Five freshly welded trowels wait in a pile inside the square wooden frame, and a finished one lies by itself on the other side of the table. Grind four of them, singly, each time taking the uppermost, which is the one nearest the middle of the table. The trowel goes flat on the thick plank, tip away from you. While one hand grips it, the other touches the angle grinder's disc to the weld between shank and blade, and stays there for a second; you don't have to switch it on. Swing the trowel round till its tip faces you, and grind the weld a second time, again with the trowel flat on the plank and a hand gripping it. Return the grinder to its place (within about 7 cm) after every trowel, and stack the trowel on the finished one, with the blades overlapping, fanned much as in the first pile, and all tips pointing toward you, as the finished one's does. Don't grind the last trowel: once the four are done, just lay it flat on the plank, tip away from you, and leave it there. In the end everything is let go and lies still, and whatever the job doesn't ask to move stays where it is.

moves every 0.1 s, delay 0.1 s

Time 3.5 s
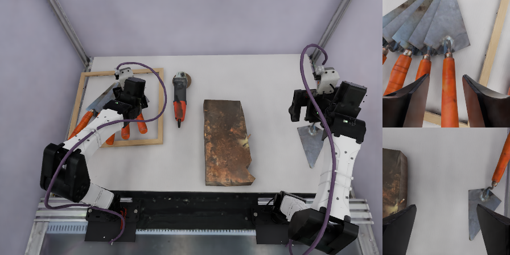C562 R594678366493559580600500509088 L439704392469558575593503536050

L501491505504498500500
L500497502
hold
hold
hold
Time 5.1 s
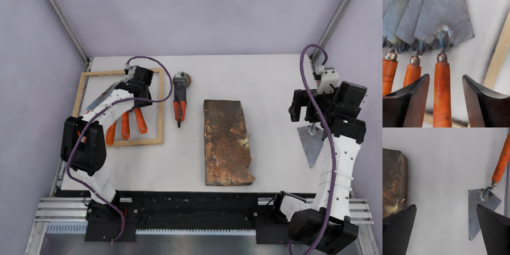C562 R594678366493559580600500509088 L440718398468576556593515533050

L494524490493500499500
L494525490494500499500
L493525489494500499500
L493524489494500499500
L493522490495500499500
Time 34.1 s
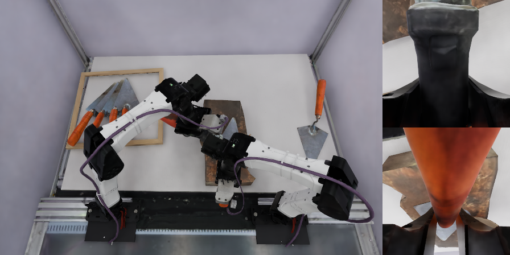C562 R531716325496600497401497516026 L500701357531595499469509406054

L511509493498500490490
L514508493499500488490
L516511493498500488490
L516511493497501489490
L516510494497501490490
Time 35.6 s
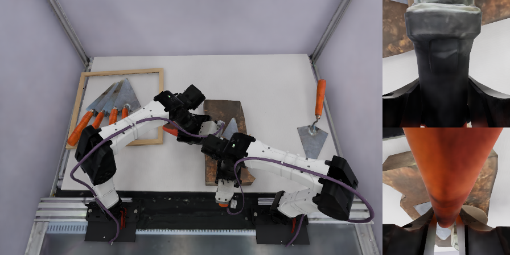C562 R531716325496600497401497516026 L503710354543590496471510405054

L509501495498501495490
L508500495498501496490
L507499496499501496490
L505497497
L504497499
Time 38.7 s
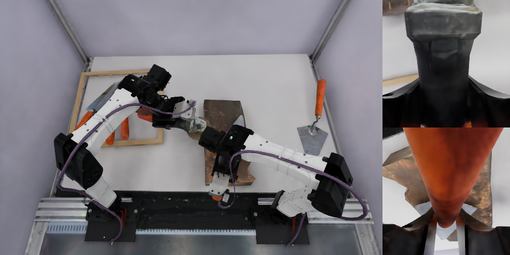C562 R531712328497600496406499533026 L481696363548587504483514403054

R501487518500532501490 L458501473489476504490
R500486518501532502490 L457502477488474505490
R500487518501532502490 L456503480489472506490
R500487518500532502490 L456504482489472506490
R499487518500532502490 L455505482489471507490
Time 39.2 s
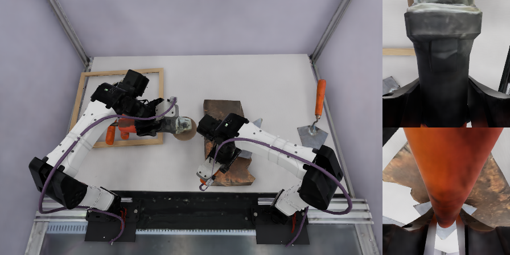C562 R532711335498600496423501564026 L468690354549587513510509401054

R499487518500532502490 L458507483489474507490
R499487517500532502490 L461508485489476507490
R500488516500532502490 L473512491490483507490
R500487516500532502490 L482515496491489507490
R500487516500532502490 L489517500492494507490
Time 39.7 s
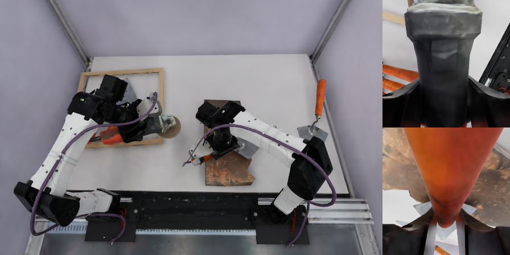C562 R532711342496600496451501587026 L456686348545587521536504407054

R500487516500532502490 L492518502492496507490
R500487516500532502490 L492518503493497507490
R500487515500533502490 L492518503493497507490
R500487515500533503490 L492517503493498506490
R500487515499532503490 L494515503494498505490
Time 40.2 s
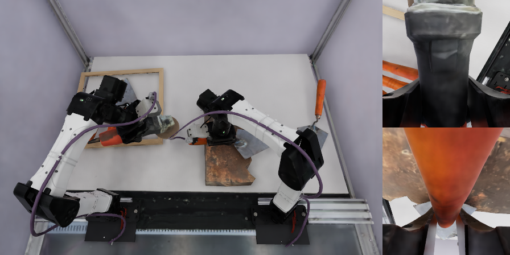C562 R532711350495600498485501599026 L455687348542588520538503408054

R501488515499532503490 L496511502496499504490
R500488515499532502490 L498505501
R500488514499532502490
R499487513499532502490 L501498499
R500487514500532503490 L501498499
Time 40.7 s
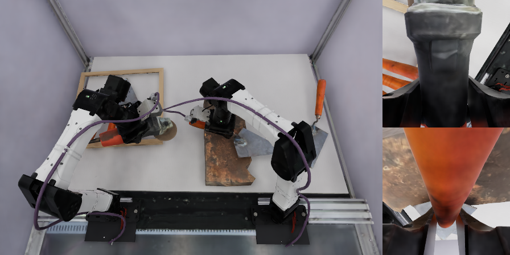C562 R532710357494600500521502598026 L454691349538591517540500408054

R500487514500533503490 L501498499
R500487514500533503490 L501498499
R499487515500533503490 L501498499
R499488515500532503490 L513498498
R500488515500532503490 L525498497500500499490
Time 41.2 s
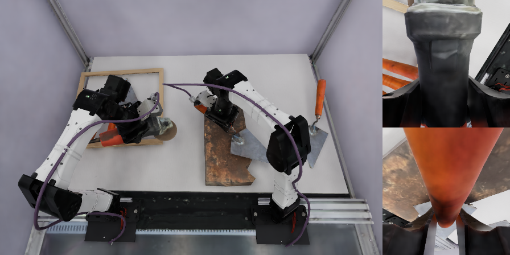C562 R533710364492600502555502584026 L454691349538591517540500408054

R500488514500532502490 L537498497500498499490
R500487515500532502490 L546497499
R500487515500533502490 L547497504501495499490
R500487515500533502490 L546496509503493499490
R501487515500533502490 L546491512505492499490
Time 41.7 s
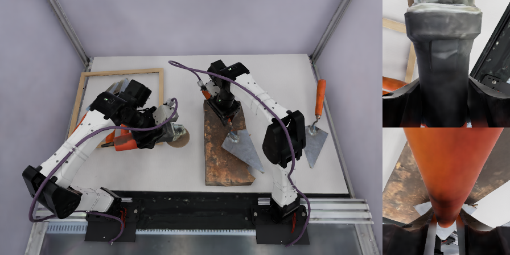C562 R532710371492600505581504559026 L467694344537592511537496407054

R501487516501533502490 L548487514507492497490
R501487516501533502490 L550485514507492497490
R501487516501533502490 L550485514507492496490
R501493513501530502490 L550486513507492497490
R500500510501527502490 L550487512507493497490
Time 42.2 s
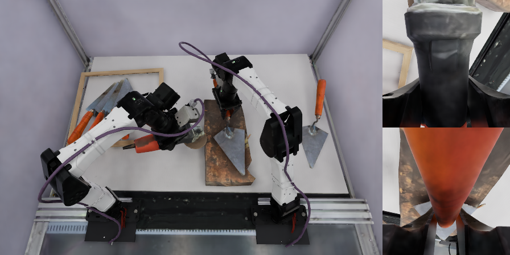C562 R533710377493599508596505526026 L483694343535593510541495409054

R500504506501520502490 L548488512508493497490
R499507503501514502490 L544489513508493496490
R499506502502509502490 L536488514509493496490
R498500503502506502490 L527492515509494496490
R498494504503505502490 L521494517509495496490
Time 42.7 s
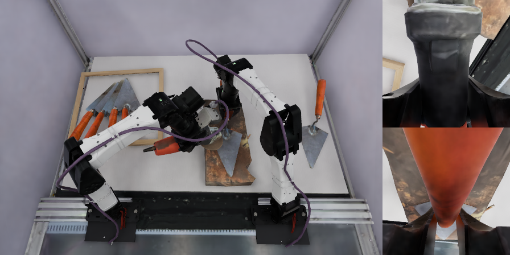C562 R534715378495600507600504508026 L498697342534594510543494410054

R498493503503504502490 L517495517509496496490
R498493503503504502490 L516496516509496496490
R498493503503503502490 L514497515509497496490
R498493503503503502490 L513498514509497496490
R498493503503503502490 L511500513509498497490
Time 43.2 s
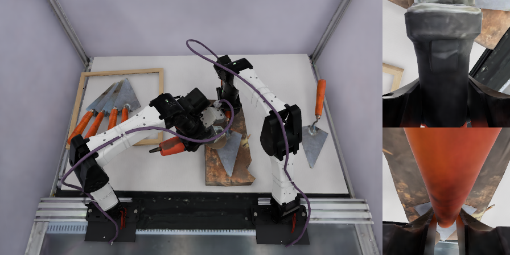C562 R534715378495600507600504507026 L501699343534593512546495411054

R498493503503502502490 L509504512508498498490
R497493503503501502490 L507505511507498499490
R498493503503500502490 L506503510507498499490
R498494503503500502490 L507500511507498498490
R499494502 L507497511508498498490
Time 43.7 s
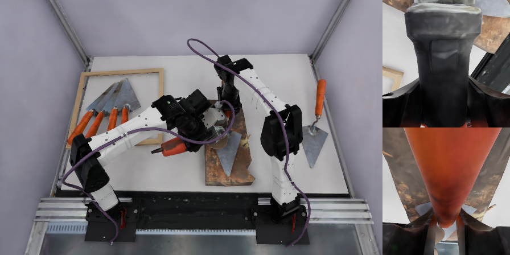C562 R533715379495600508600504504026 L502701344535593513546495411054

R500495499 L507496511508498498490
R501496496 L506496511507498498490
R502498495 L506496510507498498490
R502499495 L505496509506498498490
R502499495 L504497507505499499490
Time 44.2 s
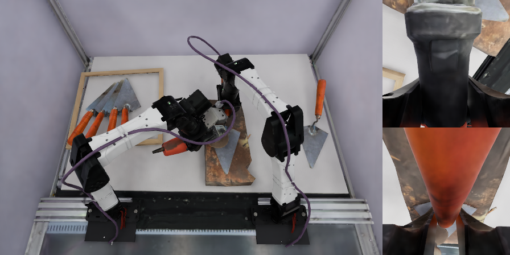C562 R533713380494599512600506504026 L503701345535592515546497411054

R502499496 L502497505503499499490
R501499497 L500498503
R501499498 L500498501
L500498500
hold
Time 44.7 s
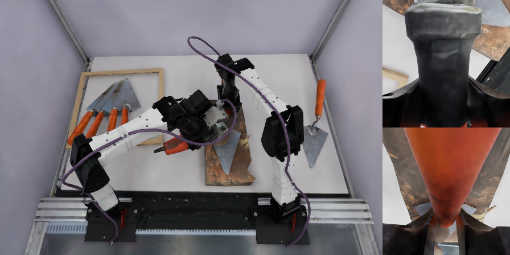C562 R533713380494599510600505504026 L504701347536592519547500412054

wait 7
R500502501 L501503501500500501490
R500504500 L503508503498500503490
R500504500 L504512504498500504490
R500504499 L505514504497500505490
R501504498 L505514505497500506490
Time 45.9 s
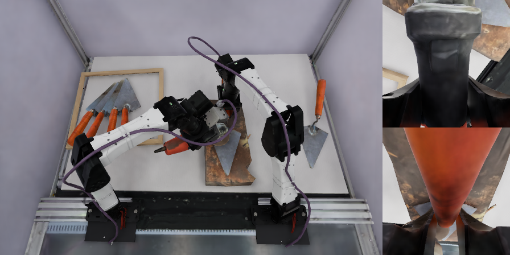C562 R533713379494599510600506504026 L504702347534592518547500412054

R501504498 L505510505498500505490
R501504498 L505505505498500504490
R501504498 L506501505499500503490
R500503498 L504500504499500503490
R500502499 L502500502499500503490
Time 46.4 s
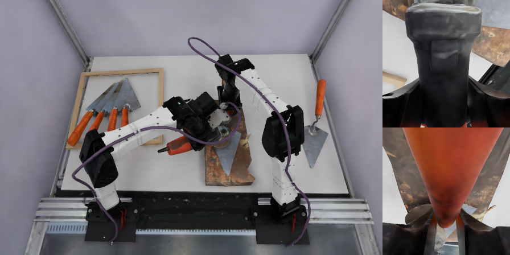C562 R534714379494599510600505504026 L506707348530594515547499412054

hold
hold
hold
hold
L499499500
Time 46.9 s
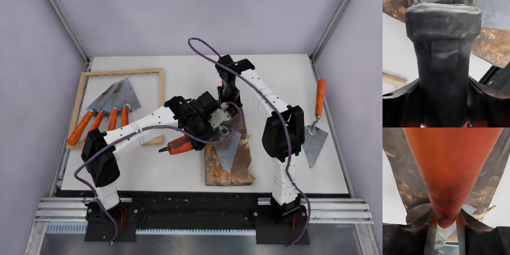C562 R534714379494599510600506504026 L507707348530594515547499412054

L498500500
L497500498
L497501498
L497501498
L497501499
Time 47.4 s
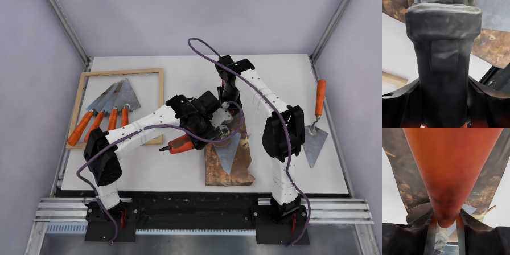C562 R534714379494599510600506504026 L507707349529595515547500412054

L497501499
L498501498
L498501498
L498501499
L498501499
L498501499
L498501499
L498501499
L498501499
L498501499
L498501499
L498503499
L498504499
L498504499
L498504499
L498505499
L498505499
L498505499
L498505499
L498505499
L498505499
L498506499
L498505499
L498505499
L500502500
hold
L502498501
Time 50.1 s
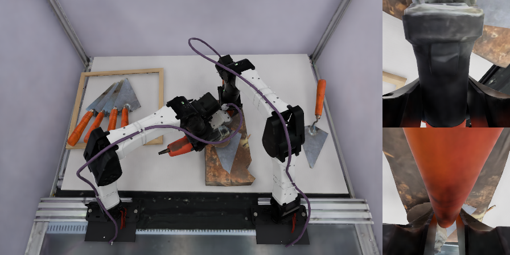C562 R534714379494599510600505504026 L506709348527595514547500412054

L503498501
L503498501
L502498502
L502498502
L502498502
L503498501
L503498501
L502498501
L502498502
L499488494
L496479486
L484476490502493496490
L472473494503487494490
L460474504505480491490
L456475516507475489490
L457479530510472488490
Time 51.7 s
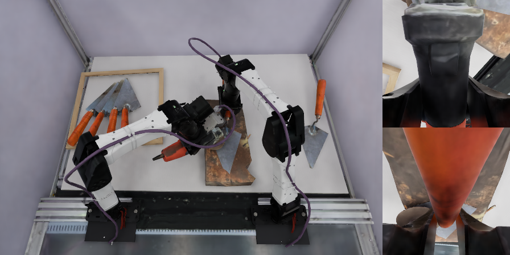C562 R534714379494599510600505504026 L498707344527595515554498416054

L462484537512471488490
L467488539513471488490
L470489538514472488490
R500488500 L476488543515473488490
R500476500 L482485550517474488490
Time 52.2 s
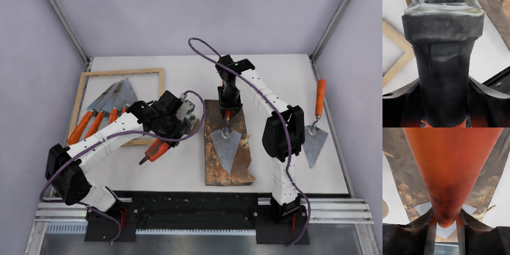C562 R534714379494599510600505504026 L480708352526592531579499439054

R511471501500500499490 L493483560519475488490
R523474499 L501481567521476488490
R537489495496501496490 L508481570522479489490
R548496494495501495490 L513484572521480490490
R550497495497500495490 L516487575520481492490
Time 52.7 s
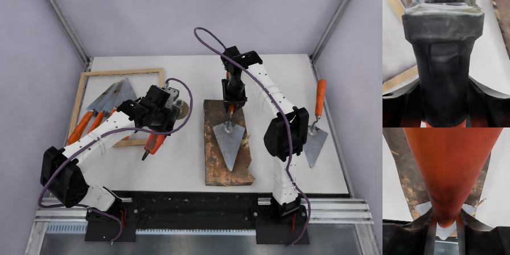C562 R539706382494599512600506502026 L474708365522586547592498460054

R549497494498499495490 L517486578520481493490
R534497493498498495490 L515477567519485493490
R534497494499498495490 L516466572523484492490
R523499494499498496490 L514458563523487491490
R517499493498498496490 L513457557523489492490
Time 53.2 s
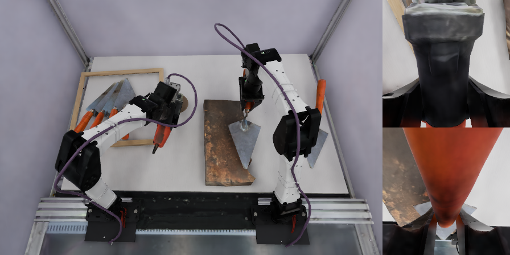C562 R553706383496599511600504499026 L476715376515585551596500472054

R524498494499498496490 L513461563523487492490
R535499496499499495490 L512465571523484493490
R533498495499499495490 L511466567522485494490
R538498496499500495490 L511465574524483494490
R526499495499499496490 L507461562524486494490
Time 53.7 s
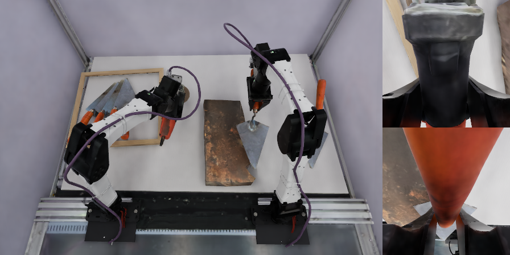C562 R562706383498599511600502499026 L479716386512582557598500479054

R530500494499498495490 L508459569525484494490
R522500494499498496490 L507457562524486494490
R532500495499499495490 L509458571526483494490
R526499495499499495490 L507457563525485494490
R533501495499499495490 L507463568525484494490
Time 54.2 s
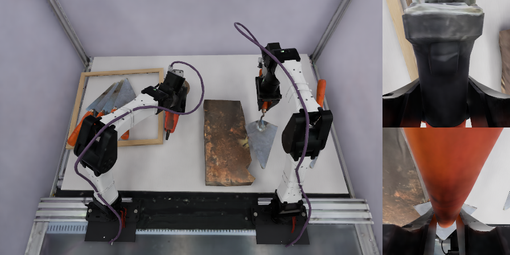C562 R570706383499599510600501498026 L481718395508579561599501486054

R538503496499499494490 L507467573526483494490
R531503496499499495490 L505465567525484495490
R536506498499499494490 L504472566524485495490
R538509499499499494490 L502476561523487495490
R543513499498499493490 L503478558522488495490
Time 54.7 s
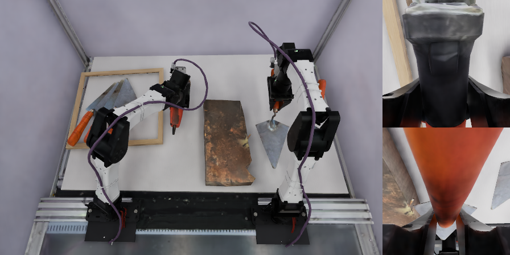C562 R581707383502599511600498496026 L484724404503577564600502493054

R547516500498499493490 L504481558523489494490
R550519500498500493490 L503471553523489494490
R549523501497499493490 L502461549523490494490
R548525502496499493490 L502452546523490494490
R546527502495498493490 L502449545523490494490
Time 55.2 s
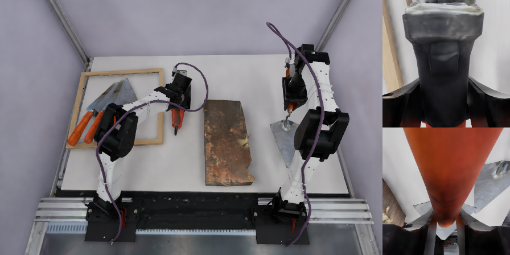C562 R596709384506599513600495494026 L484733407502577563600502494054

R534525501495498494490 L501450544523490495490
R530522502495498494490 L501450544522490495490
R527519503496498495490 L501452542522491495490
R527519503496499495490 L501456539520492495490
R526518504496499495490 L500466530517493496490
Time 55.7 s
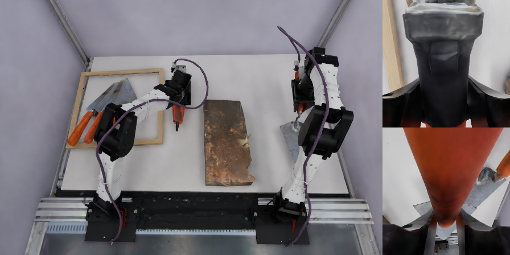C562 R607714385509599512599492494026 L484728413501572569600500498054

R524515505497499495490 L500477519512495498490
R520511506498499495490 L501487510507497499490
R517510506498498496490 L503491505505500499490
R517511506498499496490 L505492504504501498490
R517512505497499496490 L506492504504501498490
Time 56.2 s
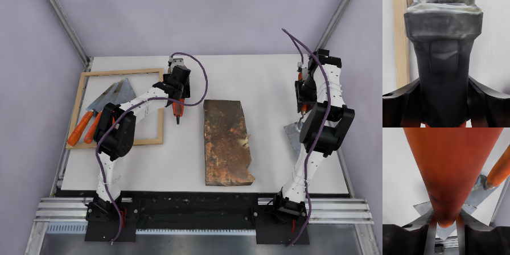C562 R611717387509599511599491494026 L483723418497566575600500504054

R517512505497499496490 L506492504504501498490
R515511503497499496490 L506492504504501498490
R512509502497499496490 L505492505504501498490
R510507500497499497490 L504492505504501498490
R510507500497499497490 L503492505504501498490
